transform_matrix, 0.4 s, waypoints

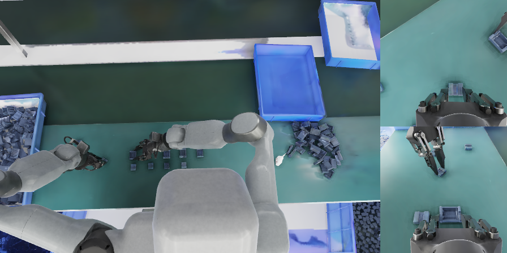R 429 235 16, -1 71 -71, 100 1 0, 43. L 404 385 15, 28 -20 -94, -60 -80 0, 28. Camera -16 -14 1302, 41 -2 -91, -3 -100 0
right matrix: -0.004 1.000 -0.007 0.429 0.705 0.008 0.709 0.235 0.709 -0.002 -0.705 0.016; gripper: 0.043
left matrix: 0.752 -0.599 0.275 0.404 -0.563 -0.801 -0.205 0.385 0.343 -0.001 -0.939 0.015; gripper: 0.028

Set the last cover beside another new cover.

right matrix: -0.006 1.000 -0.004 0.429 0.707 0.008 0.707 0.234 0.707 0.001 -0.707 0.015; gripper: 0.054
left matrix: 0.747 -0.607 0.270 0.403 -0.569 -0.795 -0.213 0.385 0.343 0.006 -0.939 0.015; gripper: 0.000
